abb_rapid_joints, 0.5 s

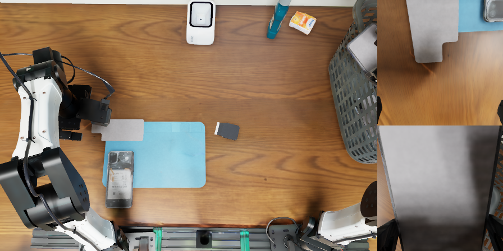R joints -26 98 120 -88 -17 -61, 340 -359 337, 48 9 -87, 58 -78 24, 76. L joints 15 106 84 -69 0 112, 331 338 115, -2 0 -100, -99 14 1, 98. Camera 41 60 919, 31 -1 -95, -5 -100 0
T_ROB_R: MoveAbsJ [-26.1,97.9,120.1,-88.4,-16.9,-61.4], vmax, fine, tool0;
T_ROB_R: g_MoveTo 75.6;
T_ROB_L: MoveAbsJ [14.8,106.4,84.4,-68.7,0.4,112.1], vmax, fine, tool0;
T_ROB_L: g_MoveTo 97.6;

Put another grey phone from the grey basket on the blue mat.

T_ROB_R: MoveAbsJ [-14.8,94.2,116.9,-87.4,-21.4,-57.1], vmax, fine, tool0;
T_ROB_R: g_MoveTo 61.6;
